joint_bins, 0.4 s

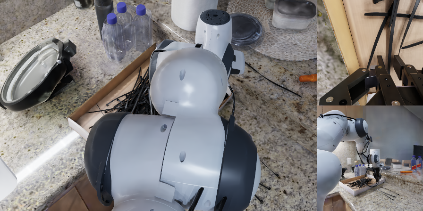R joints 21 42 -6 -89 1 135 36, 695 181 20, 7 -4 -100, 34 94 -1, 22. Camera 98 12 861, 49 28 -82, 50 -86 0

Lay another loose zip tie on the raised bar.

128 128 128 128 129 128 127 0
